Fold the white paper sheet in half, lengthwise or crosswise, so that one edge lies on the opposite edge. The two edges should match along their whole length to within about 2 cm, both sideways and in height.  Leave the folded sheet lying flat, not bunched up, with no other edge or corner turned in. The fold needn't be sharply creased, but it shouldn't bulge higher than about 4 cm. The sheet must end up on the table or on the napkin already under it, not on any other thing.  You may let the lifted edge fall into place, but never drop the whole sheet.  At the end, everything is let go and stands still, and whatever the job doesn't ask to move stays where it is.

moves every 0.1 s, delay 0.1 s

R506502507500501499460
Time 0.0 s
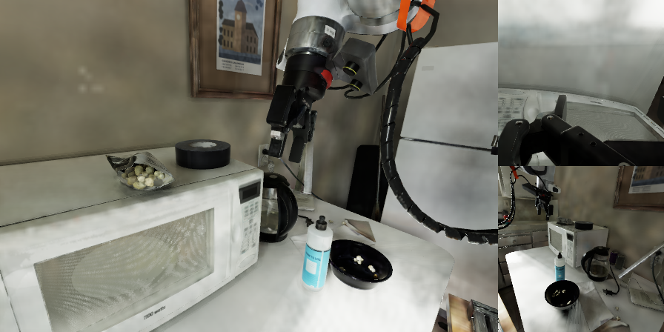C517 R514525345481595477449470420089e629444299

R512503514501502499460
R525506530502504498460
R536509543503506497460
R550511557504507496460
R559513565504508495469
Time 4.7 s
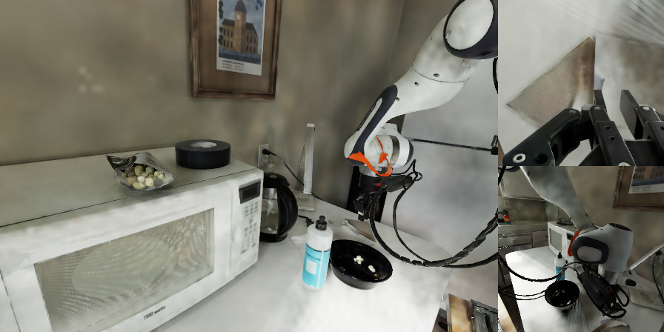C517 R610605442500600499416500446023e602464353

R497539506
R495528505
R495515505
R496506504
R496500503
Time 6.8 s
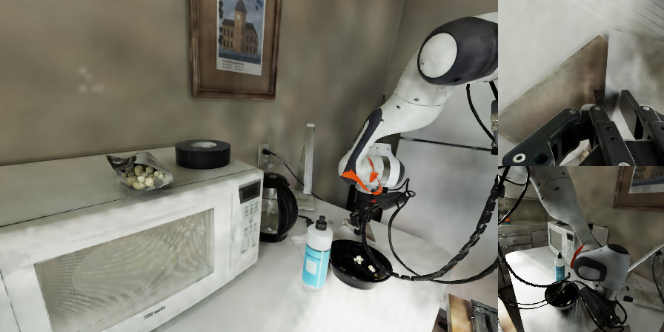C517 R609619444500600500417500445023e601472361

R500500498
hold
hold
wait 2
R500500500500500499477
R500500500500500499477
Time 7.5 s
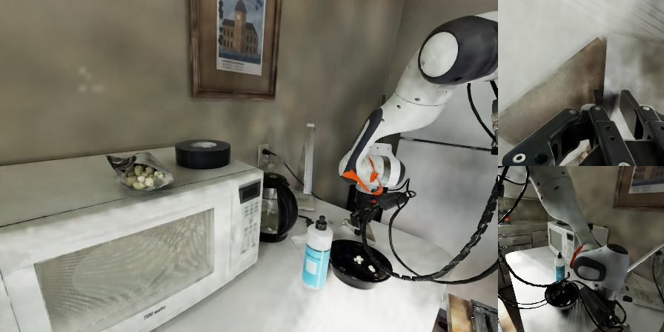C517 R609619444500600500416499445022e601472361

R500500500500500499480
R500500500500500499491
R500500500500500499492
R500500500500500499492
R501500500500500499492
hold
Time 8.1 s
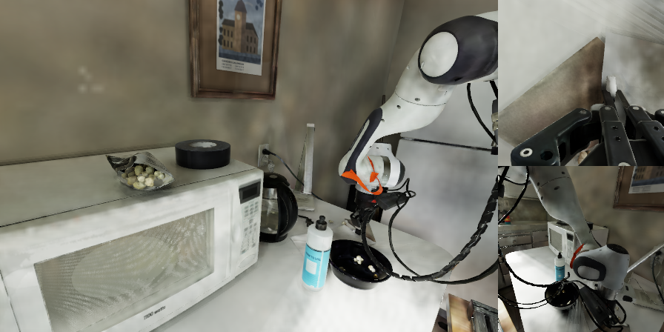C517 R609619444500600500417499445008e601472361

hold
R502500500
R502500500
hold
hold
hold
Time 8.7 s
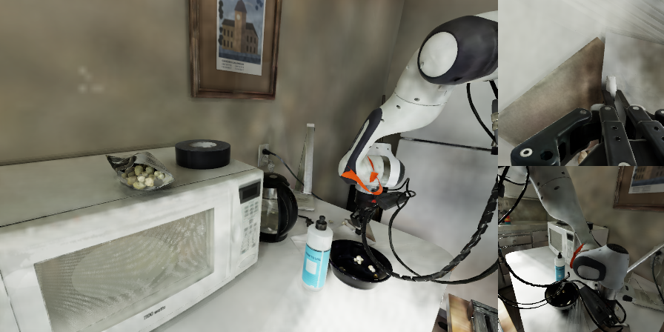C517 R609619444500600500417500445008e600472361

hold
R501493502495500506492
R500485504490501511492
R501470508482502521492
R500457515476502529492
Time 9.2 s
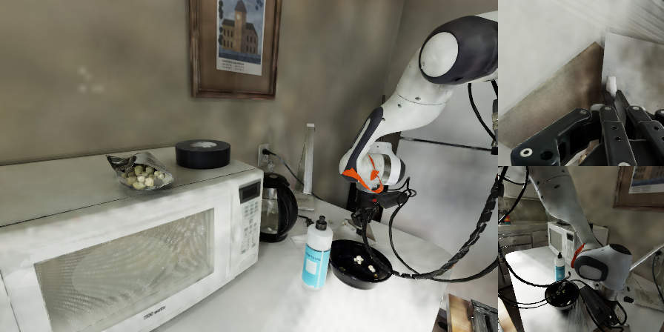C517 R610618443497600494416494446008e602472362

R500444520475503534492
R500439524476503534492
R496436523481504526492
R492436522486504517492
R479449515495503501492
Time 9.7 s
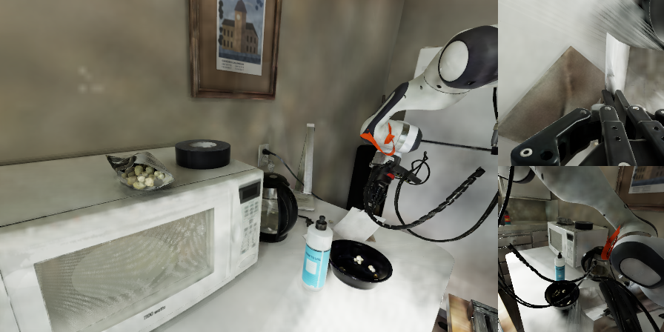C517 R614595445467589467420455460008e615473365

R469460508502503488492
R461475497508502475492
R458484488512501467492
R455493480515500463492
R455500474516500462492
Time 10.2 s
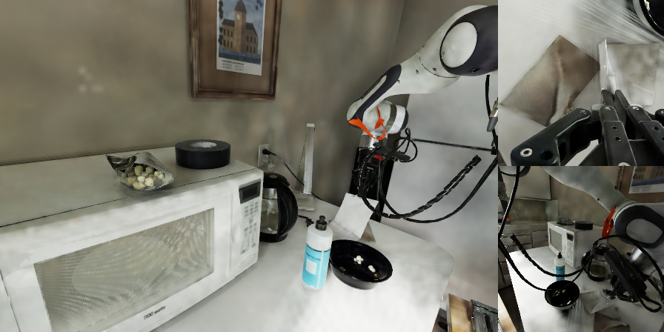C517 R605583449488596473410478461008e609468359

R455507471516501464492
R456513471516502466492
R454520472514503471492
R453526475513503476492
R458527480511503481492
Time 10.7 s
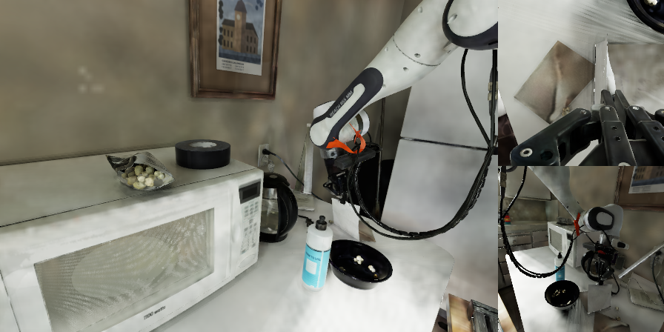C517 R586586438534594491412528463008e593462346

R465529487509503483492
R476525494507503487492
R484522499505503489492
R492513505503502493492
R497507508501502495492
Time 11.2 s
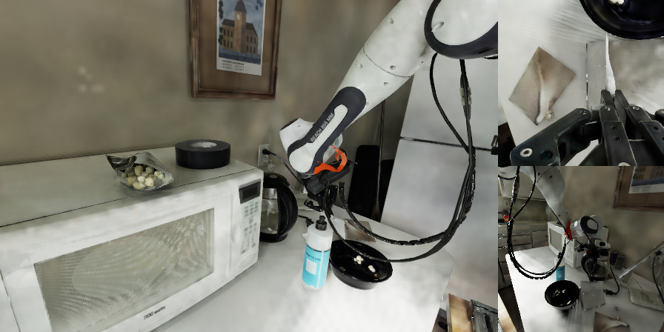C517 R573595430549587500417547469008e582465343

R500503509500501497492
R501501508
R501501506
R500501505
R500502503
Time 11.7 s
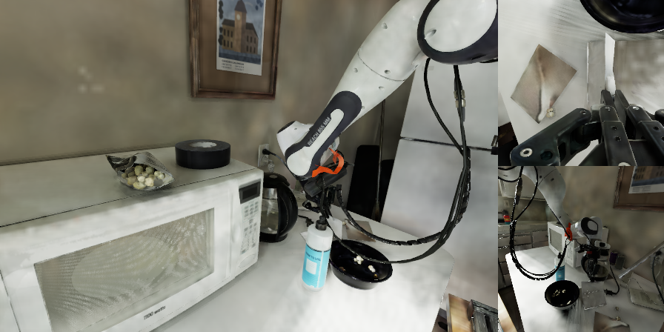C517 R572595432551586501418549471008e580467344

R500502502
R500502501
hold
hold
hold
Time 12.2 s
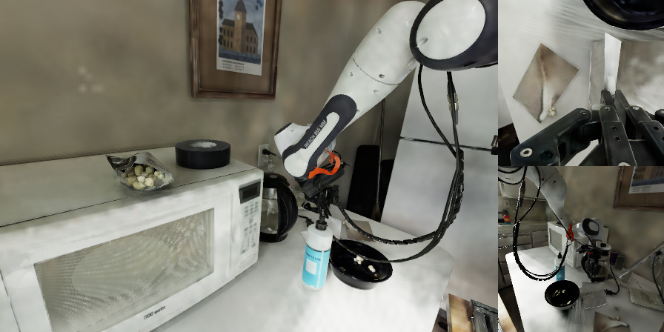C517 R573596433553585500419551471008e579469345

hold
hold
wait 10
R499499498
R499500498
R500500498
